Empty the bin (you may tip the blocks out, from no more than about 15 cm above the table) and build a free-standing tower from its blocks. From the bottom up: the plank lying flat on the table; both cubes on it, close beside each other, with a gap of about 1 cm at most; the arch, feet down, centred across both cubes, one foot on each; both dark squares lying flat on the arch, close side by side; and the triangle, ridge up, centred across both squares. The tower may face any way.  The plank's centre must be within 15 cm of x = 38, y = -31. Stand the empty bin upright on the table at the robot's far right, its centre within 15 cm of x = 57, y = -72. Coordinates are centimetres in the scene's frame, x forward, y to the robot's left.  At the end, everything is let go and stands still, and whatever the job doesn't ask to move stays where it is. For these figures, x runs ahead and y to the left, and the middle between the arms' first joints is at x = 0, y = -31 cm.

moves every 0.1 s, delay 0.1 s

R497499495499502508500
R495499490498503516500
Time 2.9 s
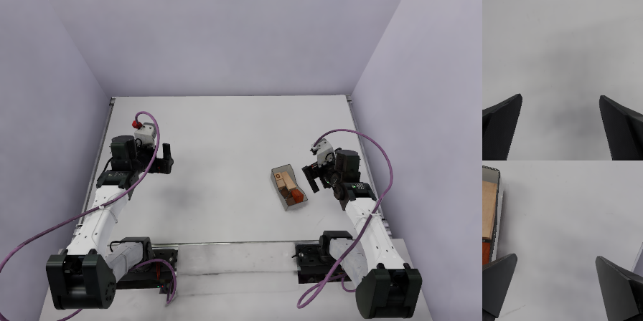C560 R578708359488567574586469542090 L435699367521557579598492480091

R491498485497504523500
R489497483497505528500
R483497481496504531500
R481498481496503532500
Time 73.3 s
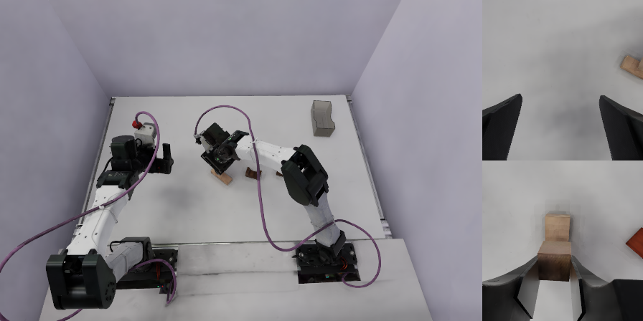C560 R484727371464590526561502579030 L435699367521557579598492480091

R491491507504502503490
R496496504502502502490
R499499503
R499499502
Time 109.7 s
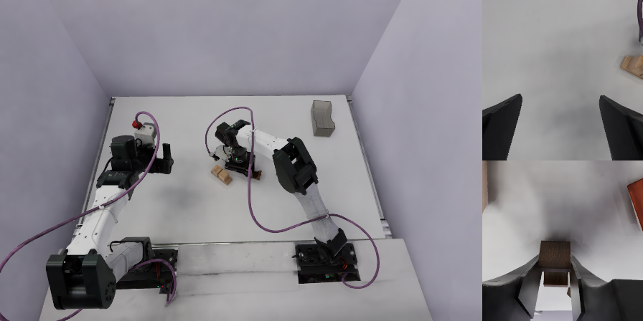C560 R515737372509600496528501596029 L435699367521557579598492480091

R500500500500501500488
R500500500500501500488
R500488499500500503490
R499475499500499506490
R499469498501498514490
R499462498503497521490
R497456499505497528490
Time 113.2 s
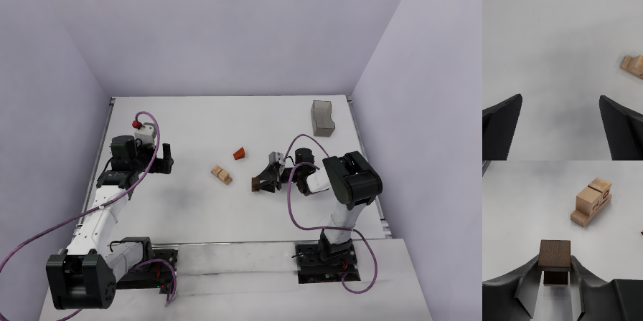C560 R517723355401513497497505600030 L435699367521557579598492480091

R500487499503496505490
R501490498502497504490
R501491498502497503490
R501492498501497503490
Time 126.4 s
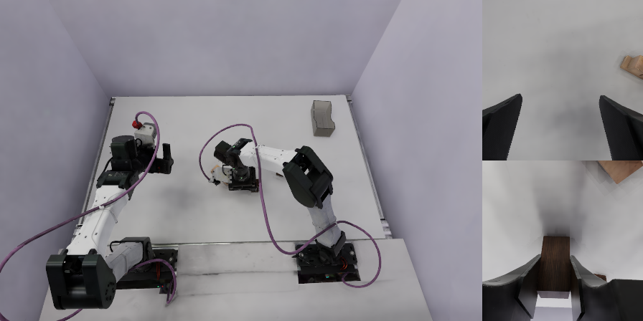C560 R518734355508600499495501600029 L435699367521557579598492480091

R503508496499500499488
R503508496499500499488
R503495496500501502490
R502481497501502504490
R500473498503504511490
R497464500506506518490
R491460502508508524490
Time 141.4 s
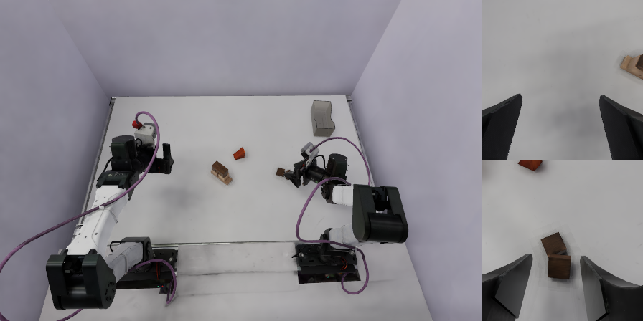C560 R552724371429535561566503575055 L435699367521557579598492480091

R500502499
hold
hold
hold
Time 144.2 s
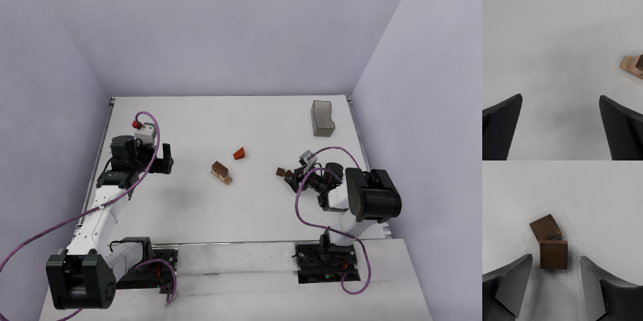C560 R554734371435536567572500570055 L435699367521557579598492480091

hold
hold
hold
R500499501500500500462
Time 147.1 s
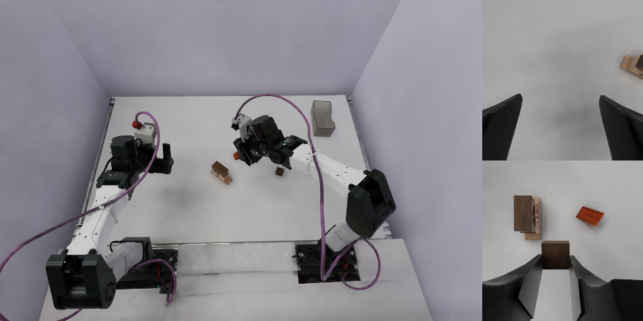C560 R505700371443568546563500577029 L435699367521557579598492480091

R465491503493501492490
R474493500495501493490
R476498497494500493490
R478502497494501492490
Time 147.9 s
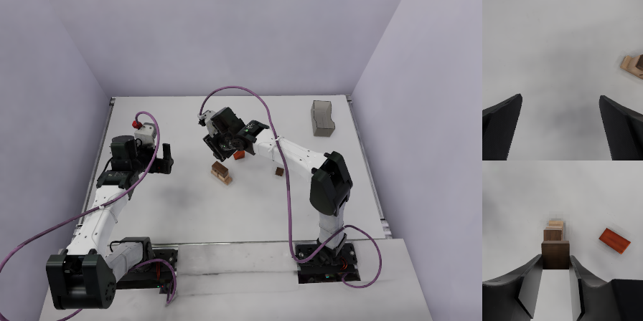C560 R484701372451578538562500578029 L435699367521557579598492480091

R500511499497501495490
R498510501498501496490
R498507503498501497490
R498503502
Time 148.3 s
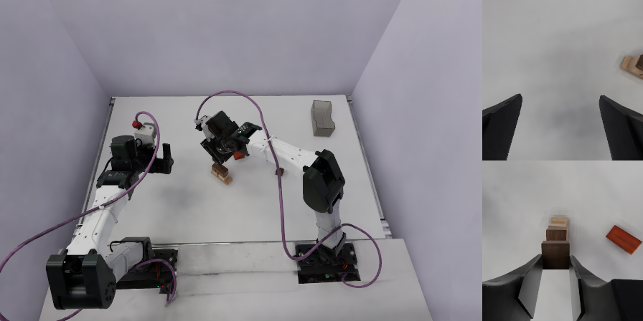C560 R483707372455582535562501578029 L435699367521557579598492480091

R497500502
R497499501500500499490
R496500502
R496501502500499499490
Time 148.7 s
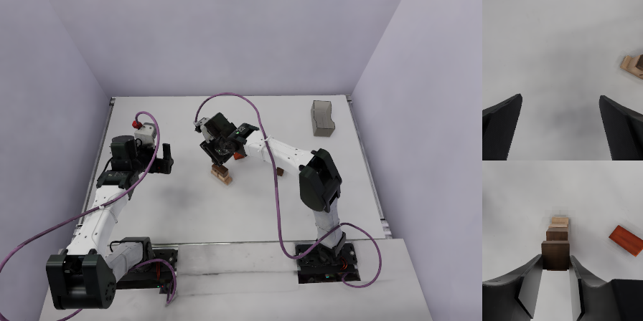C560 R483710371456583534563501578029 L435699367521557579598492480091

R497498503
R497494504
R497491504
R497490504
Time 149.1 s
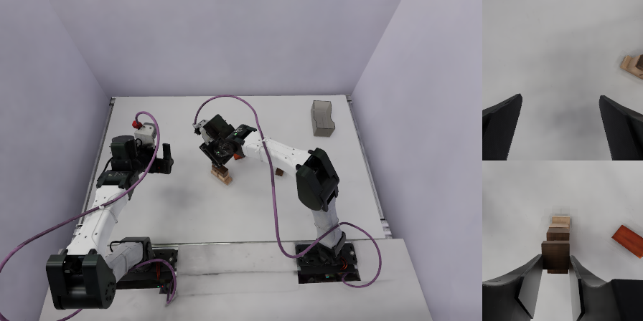C560 R482712371458584533562501578029 L435699367521557579598492480091

R497491504
R497491503
R497491503
R497491503
R497491503
R497491503
R498492503
R500496501
R502500499
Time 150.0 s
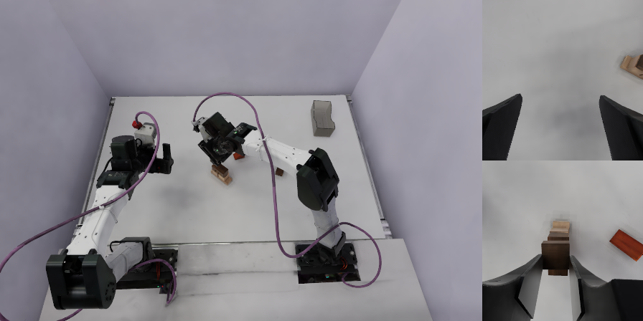C560 R481709372456583535562501578029 L435699367521557579598492480091

R504503498
R504503498
R503503498
R503503499
R504502498
R503502499
R503502499
R503502498
R503502499
R503502499
R503502499
R503502499
R503507499500500499490
R503511499501500500490
R503514499502500501490
R504514499
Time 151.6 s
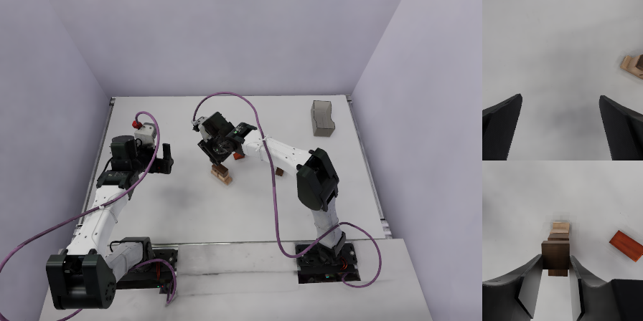C560 R481710372456583535562501578029 L435699367521557579598492480091

R503511499
R501505501503500502490
R501506501503500502490
R503509500
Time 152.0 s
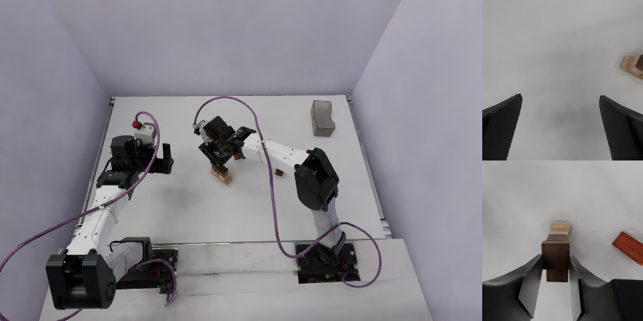C560 R481714372456583535562501578029 L435699367521557579598492480091

R503506500
R502503500
R502501500
R503501499
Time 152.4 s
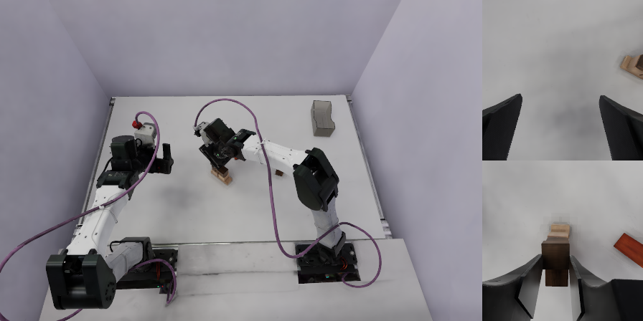C560 R481716373455582535563501578029 L435699367521557579598492480091

R504501499
R504502499
R504502498
R504502498
R504502498
R505502498
R505502498
R505502498
R504502498
R504501498
R504500498
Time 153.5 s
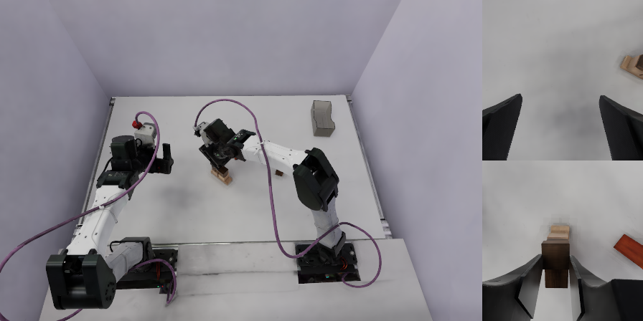C560 R481716373455582536563500578029 L435699367521557579598492480091

R503497500
R503497499
R502497499
R503497499
R502497499
R503497499
R502497499
R502497499
R503497499
R502497499
R502497499
R502497499501500501527
R503497499501500501527
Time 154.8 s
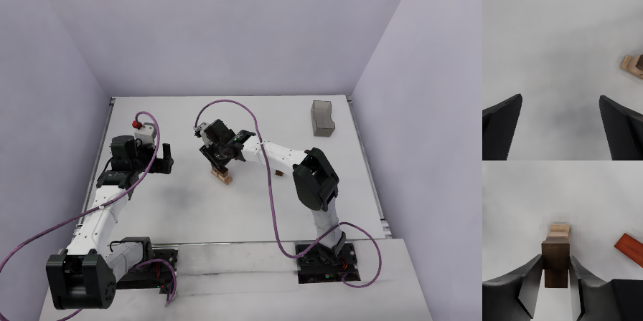C560 R481717372455582536563500578030 L435699367521557579598492480091

R503497499501500501524
R503497499
R502496499
R502496499
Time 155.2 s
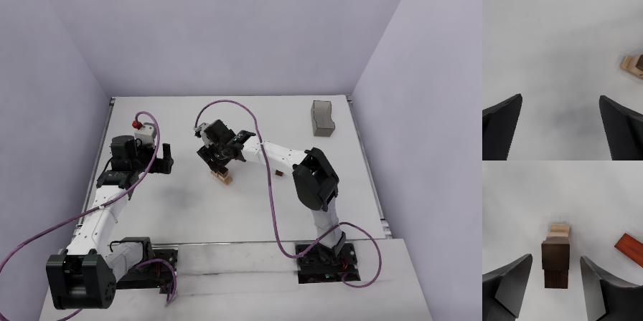C560 R481717372455582536563500578055 L435699367521557579598492480091

R502496499
R502478499
R503461499
R519451500501497500500
R534446501501494501500
R549461499500492499500
R557475500499491499500
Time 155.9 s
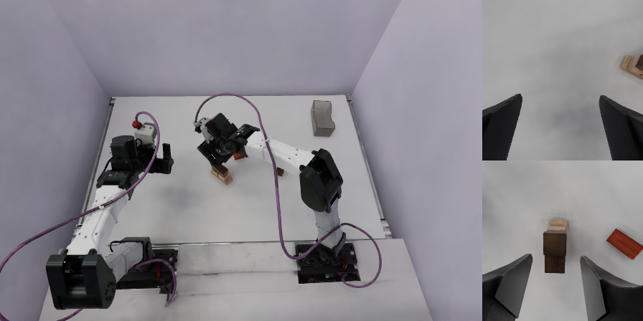C560 R484707373454581535560499580055 L435699367521557579598492480091

R559493498498491497500
R542506492496491496500
R538509491496490496500
R539507492497490498500
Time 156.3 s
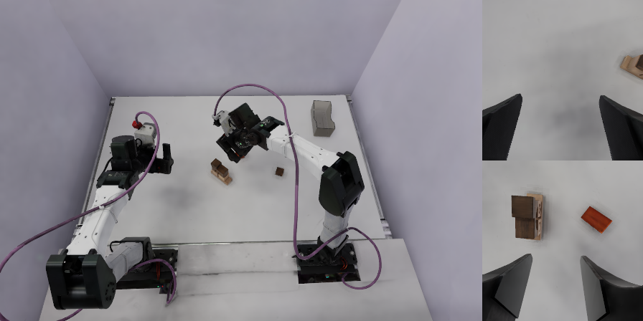C560 R499703375454582534557498582055 L435699367521557579598492480091

R548506493497490498500
R539501495498492500500
R536501495499491500500
R536506492498490500500
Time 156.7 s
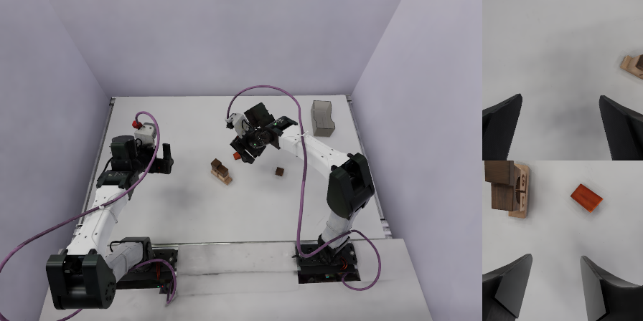C560 R511705375454584530552498585055 L435699367521557579598492480091

R544511491497489499500
R536507494497492500500
R535508493498491500500
R534511491497489500500
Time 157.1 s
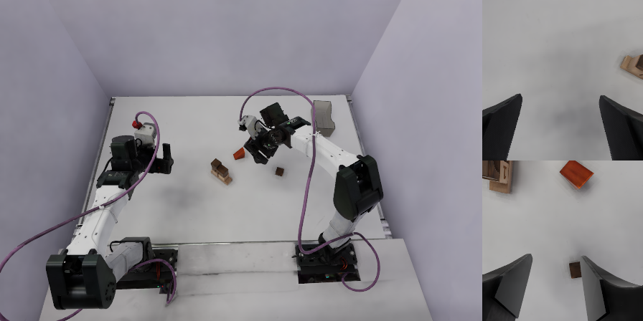C560 R522708376454585526547498588055 L435699367521557579598492480091

R541516489497488500500
R533511491497491500500
R530514490497490501500
R528517489497489501500
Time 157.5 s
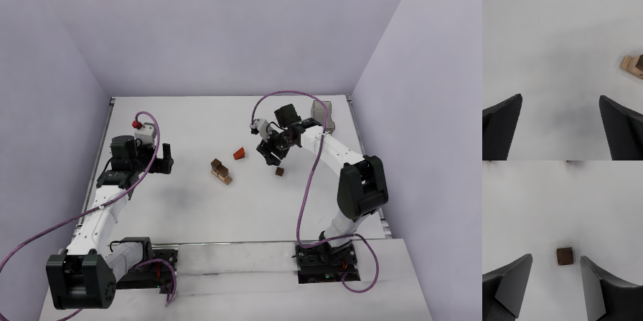C560 R533712377455586523541498591055 L435699367521557579598492480091

R532522488497489501500
R528519490497492501500
R517519491498492502500
R507519491498492502500
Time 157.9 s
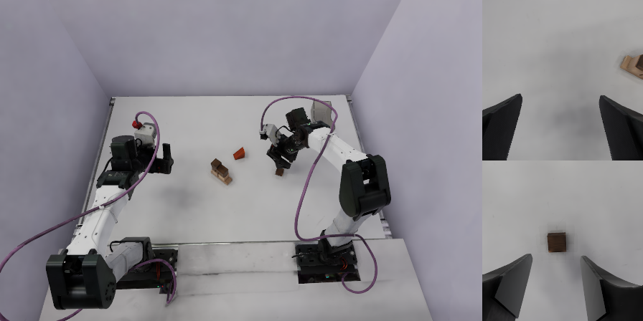C560 R542718376455587518536499593055 L435699367521557579598492480091

R504522491497493503500
R504522493497495502500
R504521494497496503500
R504520493497497502500
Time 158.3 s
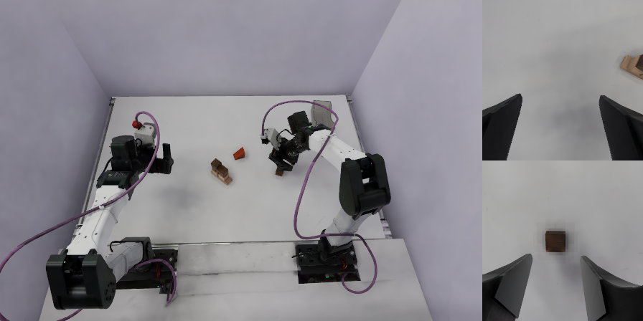C560 R544722376455588517530498595055 L435699367521557579598492480091

R503518493496497503500
R503517493496497503500
R503517493496498503500
R503516492496498503500
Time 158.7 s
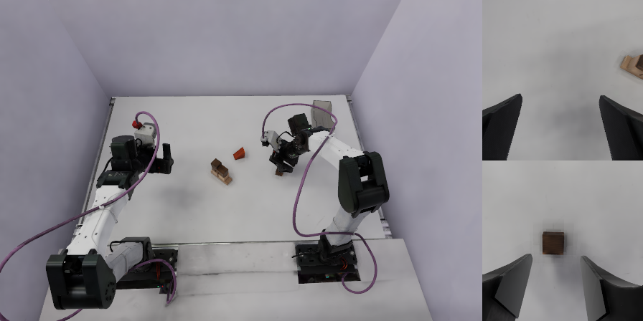C560 R544725376454588516528497596055 L435699367521557579598492480091

R502513491496498503500
R501511492496499503500
R501509491496499503500
R501509491495499503500
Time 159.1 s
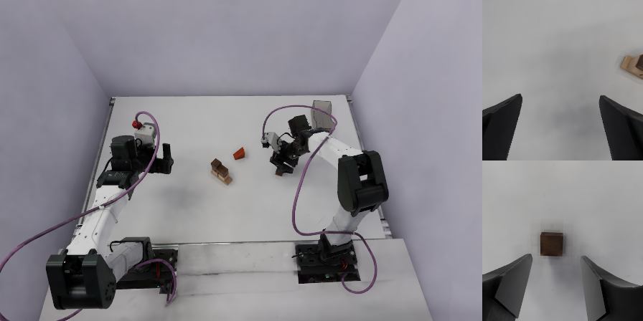C560 R545727377454587516527497596055 L435699367521557579598492480091

R502509490495499502500
R502508490495499502500
R502508490495500502500
R502508490495500503500
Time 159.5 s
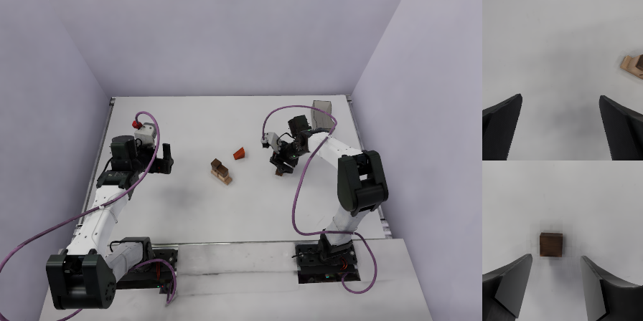C560 R545727377454587516527497596055 L435699367521557579598492480091

R502507490495500502500
R502507490495500503500
R501507490495500503500
R501508490495500502500
R501508490495500502500
R501508490495500502500
R501507490495500503500
R501507490495500503500
R501507491495500502500
R501506492496500502500
R501506492496500502500
R501506492496500502500
R501506492496500502500
R501505492496500502500
R501505492496500502500
R501505492496500502500
R501505492496500502500
R499511494496501502500
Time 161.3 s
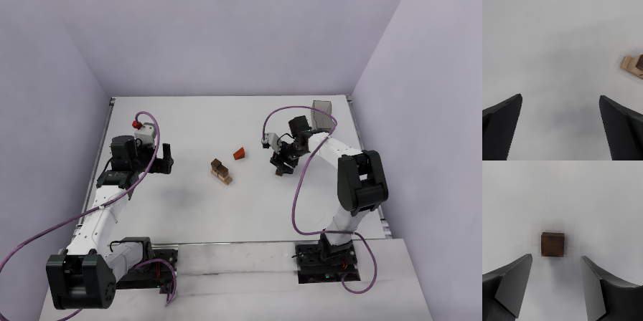C560 R545728376454587515527498596055 L435699367521557579598492480091

R497515496496502502500
R496517498497503501500
R496512501499503501500
R496508501
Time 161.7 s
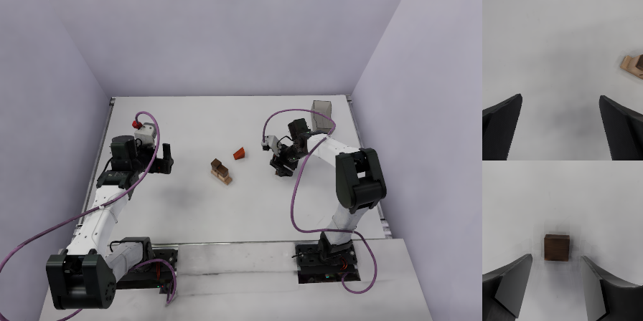C560 R545732375453588512528501596055 L435699367521557579598492480091

R496507502
R496509501
R497508500
R497508499
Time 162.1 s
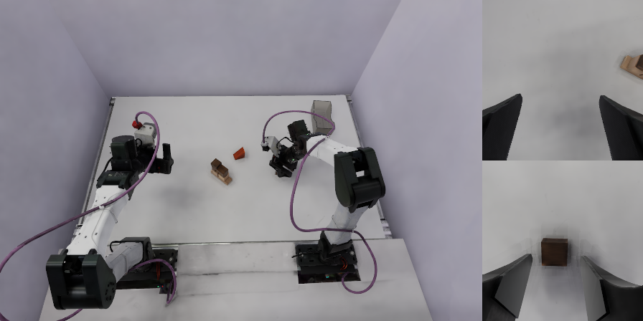C560 R545734375453587514529501596055 L435699367521557579598492480091

R497508499
R497507499
R497506499
R497503499
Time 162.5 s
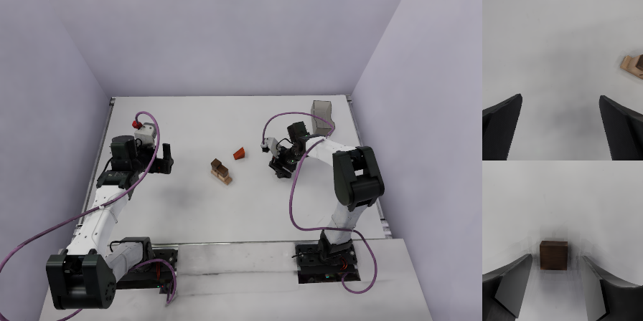C560 R545736375453587514530501596055 L435699367521557579598492480091

R497502499
R497502498
R498502498
R498502498
R498502498
R497502498
R497502498
R498501498
R498502498
R498502498
R497502498
R497502497
R497502498
R498502498
R498502498
R498502498
R498502498
R498501498
R497502498
R497502497
R498502498
R498502498
R498501498
R497502497499501500461
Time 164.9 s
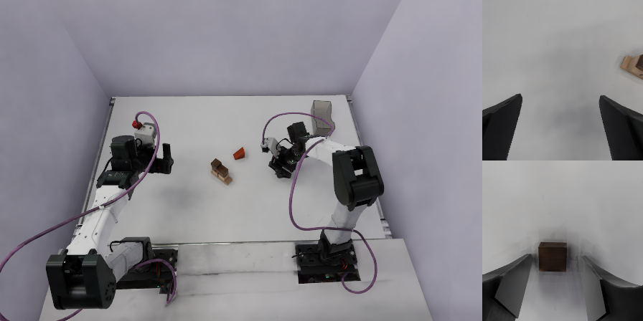C560 R545736376453587514530500595055 L435699367521557579598492480091

R497502498499501500461
R498501498499501500472
R498501498499501500489
R498501498499500500489
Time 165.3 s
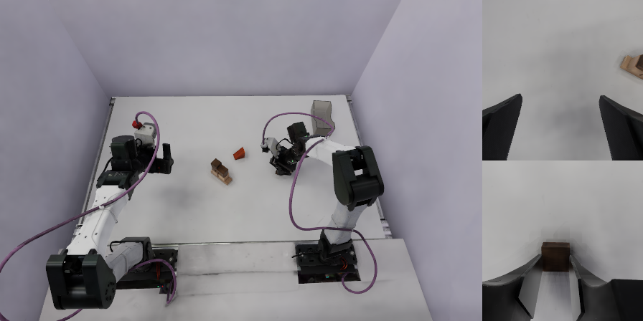C560 R545736376453587514530501595029 L435699367521557579598492480091

R498501498499500500489
R497484498499501500490
R496467497499502500490
R486447496499505500490
R476429498501508500490
R462423498503509500490
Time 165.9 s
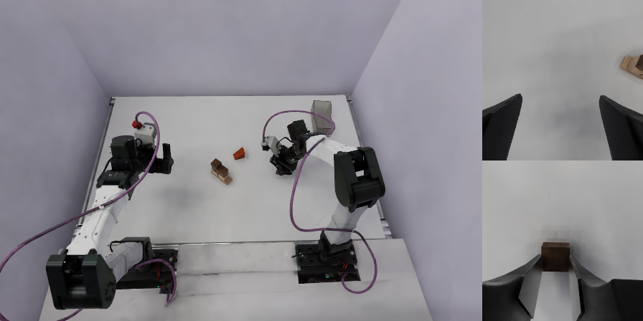C560 R544731375453587513532503595029 L435699367521557579598492480091

R456428493501511500490
R453441488498513499490
R452449487497515498490
R455457489498515498490
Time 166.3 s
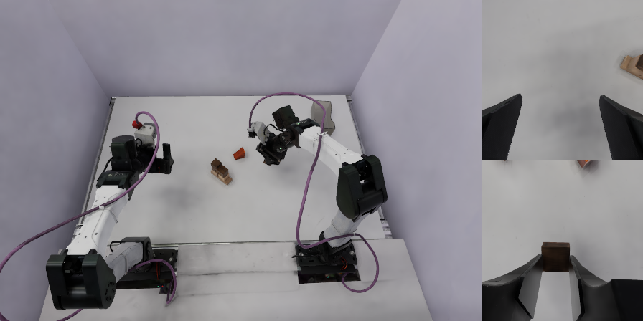C560 R528711374452586518537501593029 L435699367521557579598492480091

R459465492499515497490
R464474494498514497490
R465481494498514496490
R462482495499513497490
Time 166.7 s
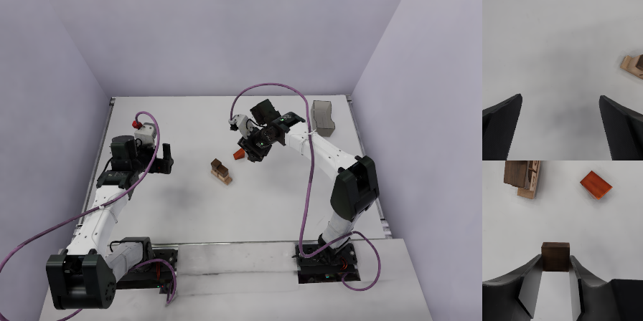C560 R513701371454586521544501590029 L435699367521557579598492480091

R460481495500513498490
R458487496501512499490
R459493496502512499490
R462498497502512499490
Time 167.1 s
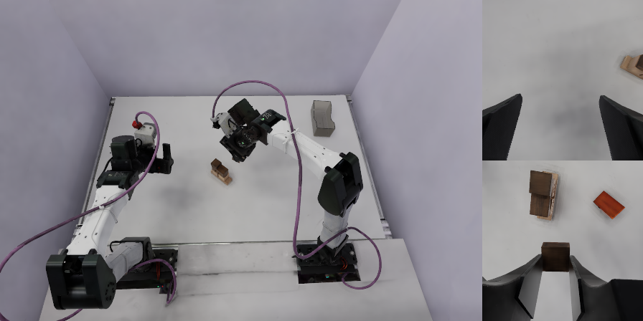C560 R499698368457587523551502586029 L435699367521557579598492480091

R473497499502510499490
R482501502503509500490
R491504504503508500490
R493507505504507500490
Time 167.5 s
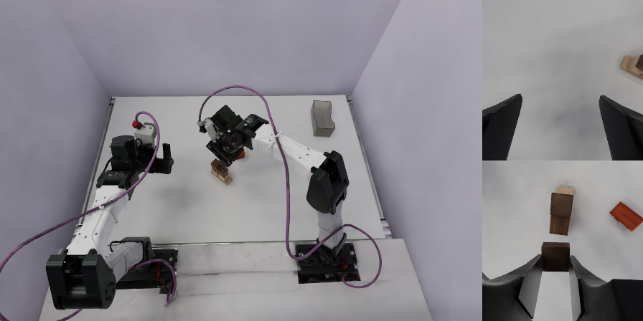C560 R490701365459588524555503584029 L435699367521557579598492480091

R493511506504506500490
R494514505503506500490
R493512504503505500490
R492510504503504501490
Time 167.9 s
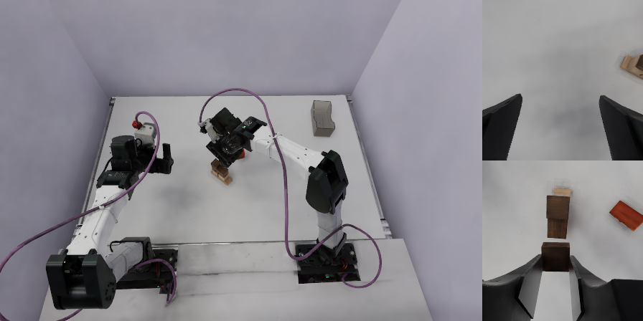C560 R490705366461588526559503581029 L435699367521557579598492480091

R492508504504503501490
R493508504504503500490
R493508504504503500490
R493505503504503500490
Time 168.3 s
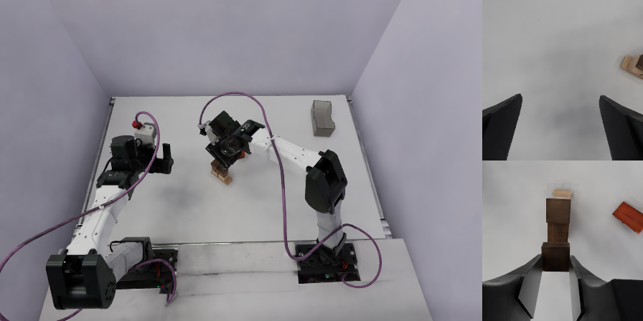C560 R489707366461588526560503580029 L435699367521557579598492480091

R495503503503503500490
R496500504503502500490
R496500504503502500490
R496499504503502500490
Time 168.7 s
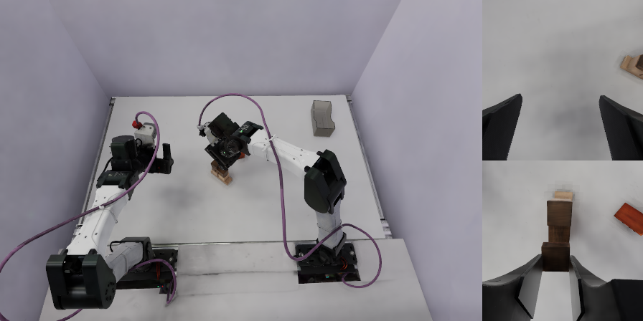C560 R489709366461588527560503580029 L435699367521557579598492480091

R496499504503502500490
R496498504504502500490
R496498504504502500490
R496498504504502500490
R496498503503502500490
R496498503503502500490
R497498503503501501490
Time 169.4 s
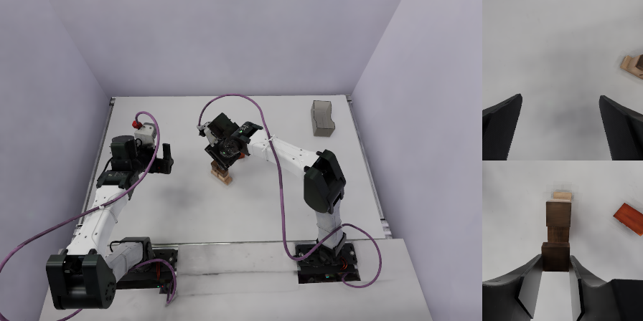C560 R489709366462588527561502579029 L435699367521557579598492480091

R497498503503501501490
R497498503
R498498503
R499498502
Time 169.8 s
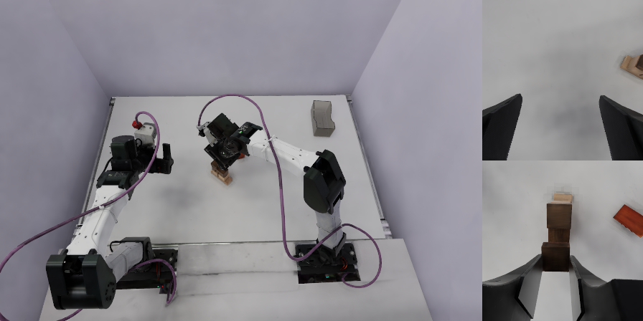C560 R488709366461588528561502579029 L435699367521557579598492480091

R499498502
R499498502
R499498502
R499498502
R499498502
R499498502
R499498501
R499498500
R499498500
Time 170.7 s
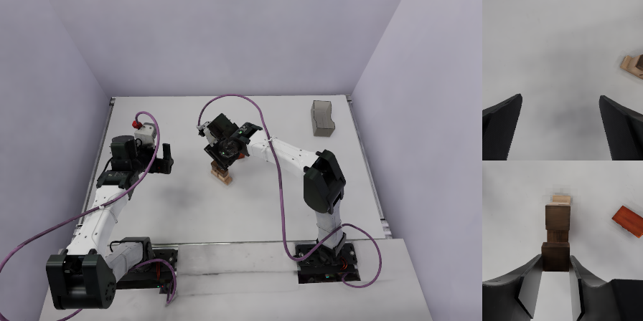C560 R488709367461587529561501579029 L435699367521557579598492480091

R499498500
R499503501
R498509502500501500490
R498512502
R498513502
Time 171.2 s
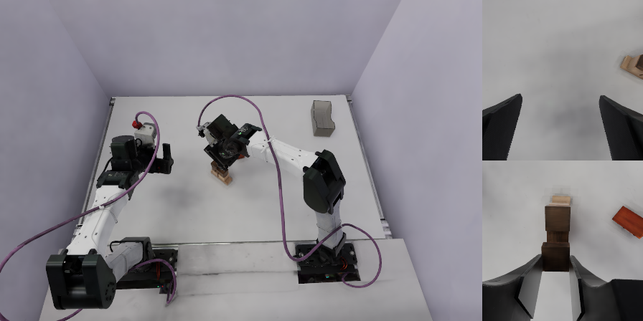C560 R488710367461587530561500579029 L435699367521557579598492480091

R498514503500502500490
R498511502
R498510502
R498510502
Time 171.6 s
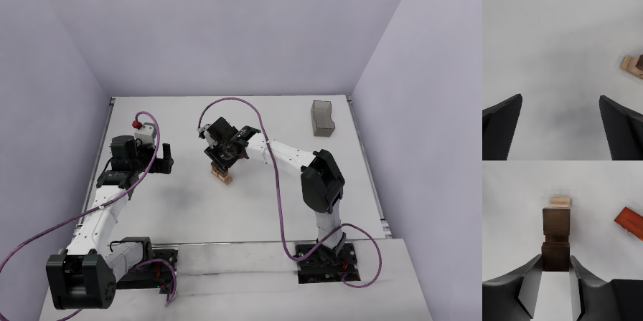C560 R488713367462587530562501578029 L435699367521557579598492480091

R498512502
R498512501
R498509501
R499506501
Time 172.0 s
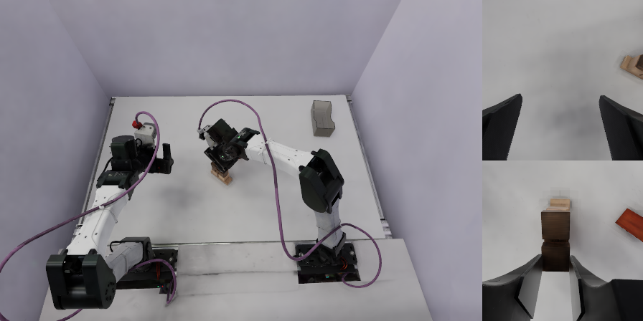C560 R487715367461587530563501578029 L435699367521557579598492480091

R499504501
R499503501
R500504501
R500504500
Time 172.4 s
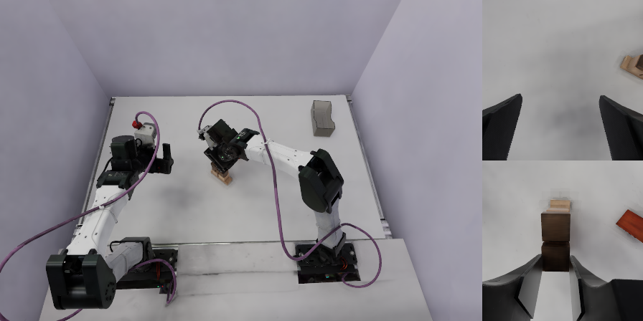C560 R487715368461587531563501578029 L435699367521557579598492480091

R500504500
R500504500
R500504500
R500504500
R500504500
R500504500
R500504500
R500503500
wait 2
